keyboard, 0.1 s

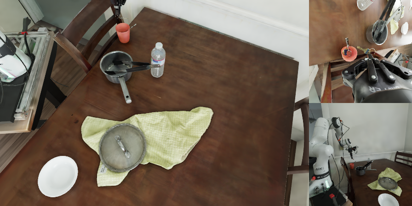R -154 511 734, -13 86 -49, -44 -49 -75, 2. Camera 705, 3 89 45, 100 -3 0

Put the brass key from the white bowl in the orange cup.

> a2 w5 q1 x1
